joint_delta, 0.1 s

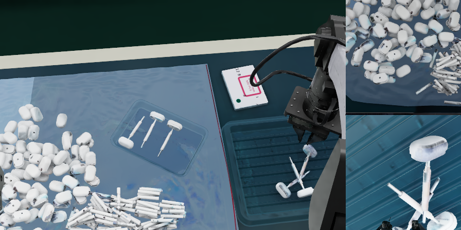R joints -16 130 117 -82 1 17, 403 -295 92, -9 2 -100, -54 -84 3, 14. L joints 13 78 99 -85 6 11, 274 229 312, 45 0 -90, 0 -100 1, 94. Camera 55 -13 805, 51 -5 -86, -9 -100 0

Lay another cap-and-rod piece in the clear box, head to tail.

R481505535461475468499
